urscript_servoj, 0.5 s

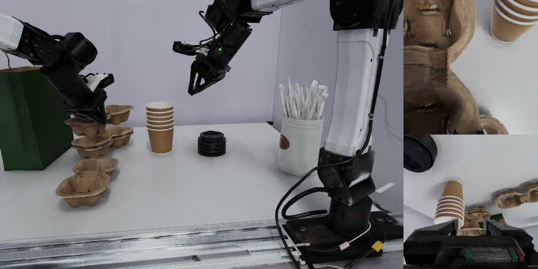R joints 27 91 84 -50 -19 -26, 335 -168 225, 31 52 -80, -86 51 0, 36. L joints -44 103 78 -27 -8 -12, 358 83 145, 54 -32 -78, -50 -86 1, 10. Camera -395 -84 339, 94 -13 -31, -13 -99 0
servoj([0.4661, 1.5855, 1.4745, -0.8796, -0.3246, -0.4601]) # right
rq_move(156) # right
servoj([-0.7726, 1.8006, 1.3638, -0.4663, -0.1420, -0.2135]) # left
rq_move(228) # left

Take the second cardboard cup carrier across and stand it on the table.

servoj([0.5321, 1.6682, 1.5310, -0.8543, -0.3161, -0.4465]) # right
rq_move(157) # right
servoj([-0.9966, 1.7246, 1.3166, -0.5593, -0.3276, -0.4473]) # left
rq_move(243) # left
